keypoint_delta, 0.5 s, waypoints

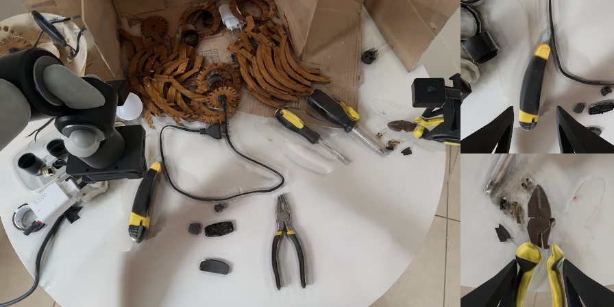R 358 559 292, -25 96 11, 12 -8 99, 42. L -162 508 186, 12 99 0, 99 -12 3, 39. Camera 603, -1 92 39, 100 1 0

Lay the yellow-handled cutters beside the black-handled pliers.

R501494502505497544495504461 L501500501503500498494501498
